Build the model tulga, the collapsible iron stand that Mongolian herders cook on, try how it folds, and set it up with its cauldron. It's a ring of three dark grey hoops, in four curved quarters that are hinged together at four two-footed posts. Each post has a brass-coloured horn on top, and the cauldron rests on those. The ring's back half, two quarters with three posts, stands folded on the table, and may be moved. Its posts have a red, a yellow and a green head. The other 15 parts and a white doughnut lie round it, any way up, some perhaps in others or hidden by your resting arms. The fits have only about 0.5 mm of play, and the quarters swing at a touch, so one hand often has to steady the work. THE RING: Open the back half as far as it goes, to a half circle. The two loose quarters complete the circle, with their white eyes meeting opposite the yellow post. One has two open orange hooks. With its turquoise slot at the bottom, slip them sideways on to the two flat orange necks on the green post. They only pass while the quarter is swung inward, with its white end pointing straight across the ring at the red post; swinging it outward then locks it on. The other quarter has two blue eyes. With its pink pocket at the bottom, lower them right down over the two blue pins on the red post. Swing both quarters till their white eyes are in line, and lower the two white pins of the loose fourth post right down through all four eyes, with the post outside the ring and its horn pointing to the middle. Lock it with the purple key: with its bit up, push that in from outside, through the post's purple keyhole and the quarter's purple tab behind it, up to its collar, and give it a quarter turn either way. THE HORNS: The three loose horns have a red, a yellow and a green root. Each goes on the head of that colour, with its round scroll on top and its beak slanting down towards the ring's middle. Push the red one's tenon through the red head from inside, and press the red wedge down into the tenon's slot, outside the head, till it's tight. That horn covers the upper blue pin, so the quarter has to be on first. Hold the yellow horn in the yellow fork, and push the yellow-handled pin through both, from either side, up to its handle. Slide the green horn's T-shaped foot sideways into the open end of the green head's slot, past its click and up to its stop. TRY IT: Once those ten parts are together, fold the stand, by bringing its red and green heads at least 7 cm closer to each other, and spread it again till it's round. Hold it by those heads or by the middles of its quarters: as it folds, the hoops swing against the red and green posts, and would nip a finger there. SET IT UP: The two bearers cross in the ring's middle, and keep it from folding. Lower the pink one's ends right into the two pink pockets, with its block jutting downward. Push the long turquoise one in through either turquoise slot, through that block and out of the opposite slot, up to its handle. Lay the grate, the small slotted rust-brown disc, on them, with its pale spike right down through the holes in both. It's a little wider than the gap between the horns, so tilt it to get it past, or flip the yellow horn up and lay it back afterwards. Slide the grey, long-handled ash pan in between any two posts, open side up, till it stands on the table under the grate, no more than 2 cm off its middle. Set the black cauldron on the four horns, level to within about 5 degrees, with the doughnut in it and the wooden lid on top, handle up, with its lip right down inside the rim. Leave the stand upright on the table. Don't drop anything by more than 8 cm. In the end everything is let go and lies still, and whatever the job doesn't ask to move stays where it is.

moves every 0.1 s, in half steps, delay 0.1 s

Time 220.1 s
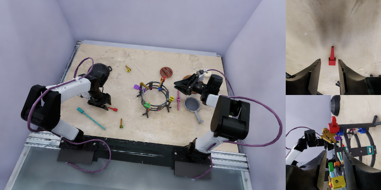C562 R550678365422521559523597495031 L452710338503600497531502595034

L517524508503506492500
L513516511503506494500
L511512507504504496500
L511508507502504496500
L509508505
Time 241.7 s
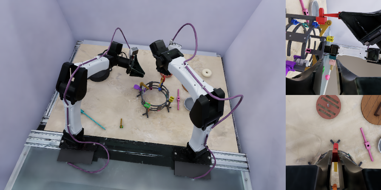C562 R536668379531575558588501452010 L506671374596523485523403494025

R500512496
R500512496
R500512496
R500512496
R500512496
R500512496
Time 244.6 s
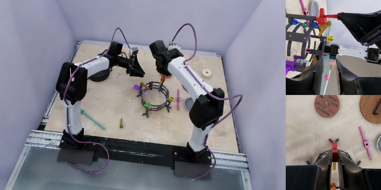C562 R536668379532576557588499452010 L506671374596523485523403494025

R500492502
R500492502
R498494502
hold
hold
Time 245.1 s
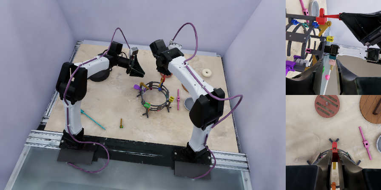C562 R536667378531576557588499452010 L506671374596523485523403494025

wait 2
R498504502
R496506500
R496510500
R496514502
R498516502
R498520502
R498520502
R498518502
R498514502
R500514502
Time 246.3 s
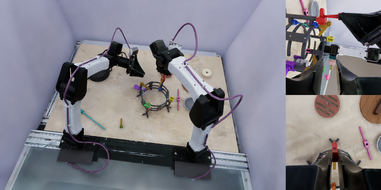C562 R536668379531576557588499452010 L506671374596523485523403494025

R500514502
R500514502
R498510502
hold
hold
hold
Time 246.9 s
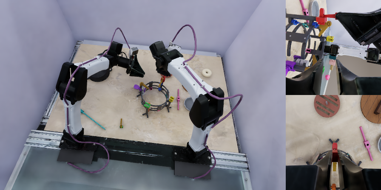C562 R536670379531576557588499452010 L506671374596523485523403494025

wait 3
R500504500
R500512498
R500518498
R498518498
R498514498
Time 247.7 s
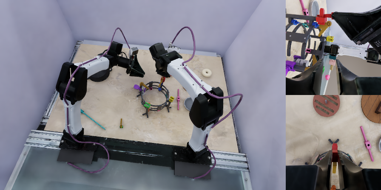C562 R536673379532576556588499452010 L506671374596523485523403494025

R498512498
R498510498
R498512498
R498516498
R498522498
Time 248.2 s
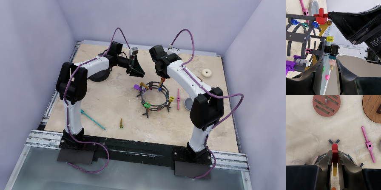C562 R536675378531576557588500452010 L506671374596523485523403494025

R498522498
R498522498
R498512498
R498500498
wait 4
R498502498498500498527 L491516515509488511533
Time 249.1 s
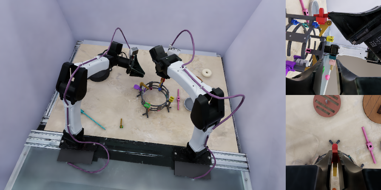C562 R536674378531575558588500452010 L506671374596523485523403494025

R498502498498500498527 L485532532516476523533
R498500496498500498524 L473548551530462539524
R500498496 L461554560539454549500
R497488494 L450554565546448558500
R499482492 L440550568552446561500
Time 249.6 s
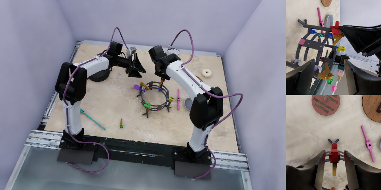C562 R536675378532576556588498453035 L504678382591542507542410488058

R499474490 L436550570552444563500
R499468488500500500500 L436552568550444566500
R499456484 L438550566550446566500
R500446478500502498500 L442544566552448563500
R496440474500500498500 L442534566552450563500
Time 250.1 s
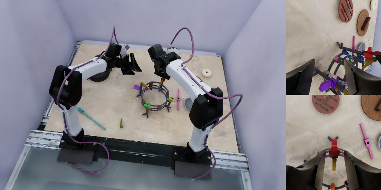C562 R535671376532577556588498453035 L495689392562565544576436487058

R493436471498496498500 L436526570554448561500
R510452455488484497500 L436520570554448561500
R528468439478470496500 L434520568552448561500
R558490406466450497500 L436528564548448562500
R577494380458432500500 L435540560544448562500
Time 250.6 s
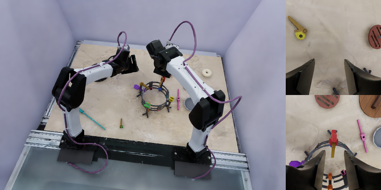C562 R534665370527581553592493462035 L488693402525564573595468496058

R599498360460422504500 L439548552538450559500
R599498360465414509500 L446538545533454553500
R593508359473408513500 L458518540530464541500
R586512363481406516500 L471500539527472532500
R577516376492414517500 L483484532522482518500
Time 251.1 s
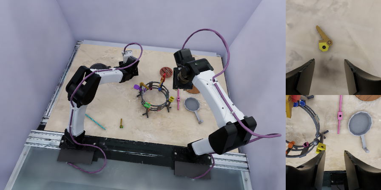C562 R556665344506591540600493502035 L481706407491557582599497513058

R566514389499422516500 L492478523517488510500
R548512417505442514500 L495478513513492505500
R536514438505460512500 L497482510511494505500
R515514464505472508500 L497484508510496503500
R500514480503478508500 L499484508510496503500
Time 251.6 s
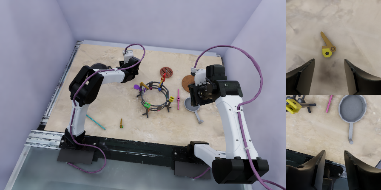C562 R570665329492591540597497526035 L480705409487554583599499516058

R489512489501482506500 L499484508508496503500
R489510493501486506500 L497488506509496505500
R491508493501490506500 L496490504507496505500
R491508493501492506500 L498492504504498504500
R493506495503494506500 L498496502
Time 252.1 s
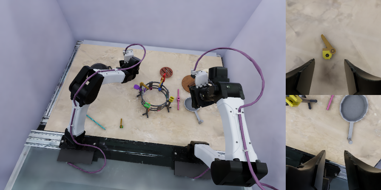C562 R569666328488591539595499532035 L480704410485550585598500518058

R496504496
hold
R498498504
R501498508
R501498508
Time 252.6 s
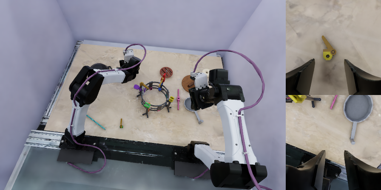C562 R568667327485591539594501534035 L480703410484550585598500518058

R503498506
R503500506
R502500504
hold
hold
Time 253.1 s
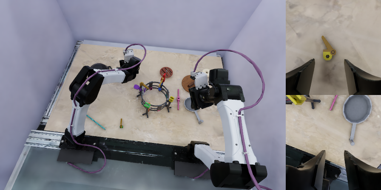C562 R568666327485590541594500534035 L480703410484550585598500518058

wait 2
L495516511
L492526521
L490534527
L492526525
L492514525
L496504524504500496500
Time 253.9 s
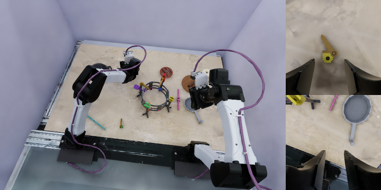C562 R568667327485590540594500534035 L479710412483552584598502518058

L500502524506502495500
L500506522
L498510520
L496510520
L496506520
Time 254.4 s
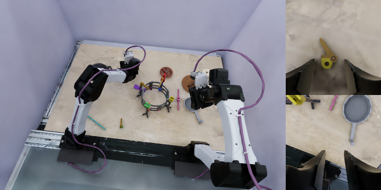C562 R568667327485590540594500534035 L479712415484551584598501518058

L498500516
L497500512
L499500508
L499498506
L497498506
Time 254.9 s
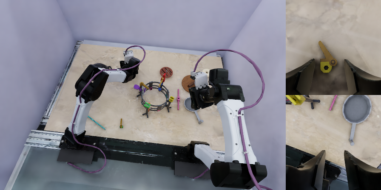C562 R569667327486590540594500534035 L479712417485550585598500518058

L497500506
L497500506
L498500504
hold
hold
hold
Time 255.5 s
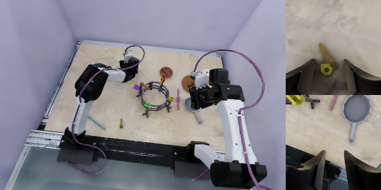C562 R569667327486590540594500534035 L478712417485550585598500517058

hold
L500500498500500500460
L500500498500500500460
L500500498500498500460
L500500498500500500471
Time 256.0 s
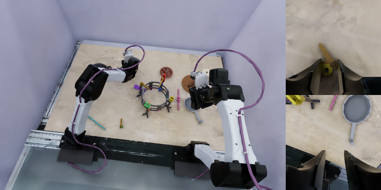C562 R569667327486590540594500534035 L478712417485550585598500517031

L500500498500500500471
L500500498500500500471
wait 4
R477490516501504510500 L498482496498498500490
R457480530502510522500 L495462494496498502490
R423464559505512536500 L498430474500498496490
R395448582509514549500 L498400454503500492490
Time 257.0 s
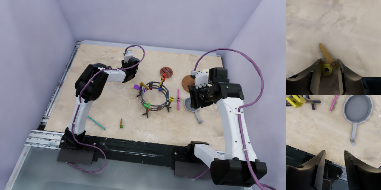C562 R566666330483591539595505529035 L478712417485551585598501517031

R371440604510512559500 L497364422508500481490
R360438614508512568500 L502348395514500475490
R352442616503510570500 L511352378513502471490
R348442615501508572500 L514366372511502469490
R346444613495504573500 L518382372511502465490
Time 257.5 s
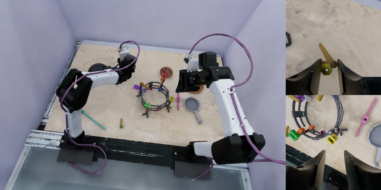C562 R545660349458581541591535522035 L480685400495545589598485513031

R346446611493502573500 L520390374509500463490
R347452609486498570500 L537394378510502455490
R349456605484494568500 L553396383511504449490
R362462593484490562500 L571418401511506447490
R375466582483490554500 L581440418507508449490
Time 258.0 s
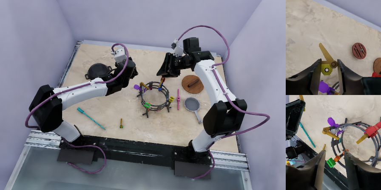C562 R522659371433566534573567514035 L491661378513534593590457503031

R399472560488488541500 L572482449502506462490
R418476546493488533500 L559506470500504474490
R442474522498490522500 L533514489501500484490
R460472506502492518500 L516518497499498492490
R470468497503492514500 L504512498
